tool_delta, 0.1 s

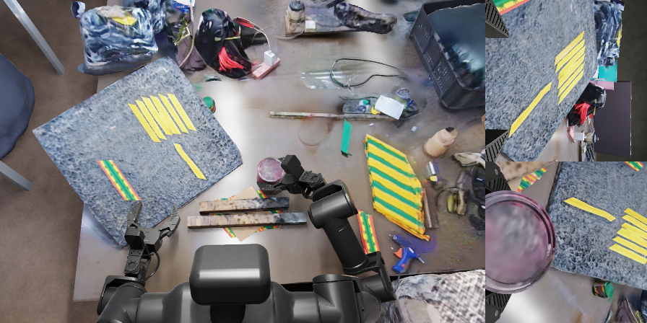R 81 1187 494, -64 65 42, 56 1 83, 91. L -282 1163 383, 9 28 96, 100 0 -10, 108. Camera 1301, 0 91 42, 100 0 0

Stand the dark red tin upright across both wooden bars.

R502469502502500497470
